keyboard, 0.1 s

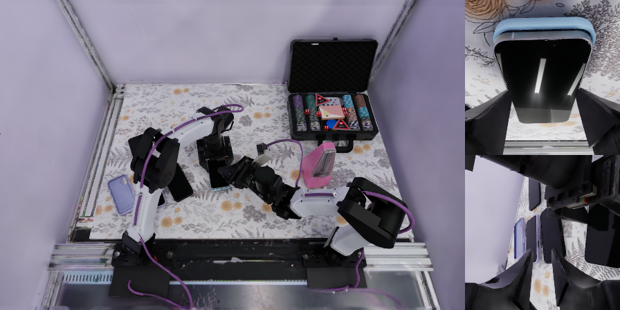R -36 819 415, -66 21 72, 52 82 23, 22. L -68 936 489, 2 100 -2, 98 -1 17, 71. Camera 965, -1 87 50, 100 1 0

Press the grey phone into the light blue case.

L> z15
